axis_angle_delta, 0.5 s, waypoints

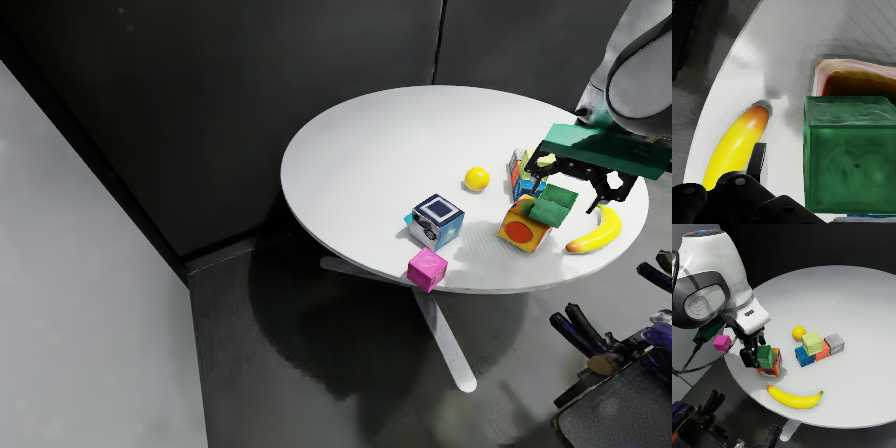R 435 -12 119, 1 -2 -100, 92 40 0, 88. Camera 217 516 524, 66 -24 -71, -42 -90 -8

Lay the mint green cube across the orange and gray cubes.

position: 0.6 0.0 -0.8; rotation: 0.89 0.20 0.41 1.1; gripper: 8.8
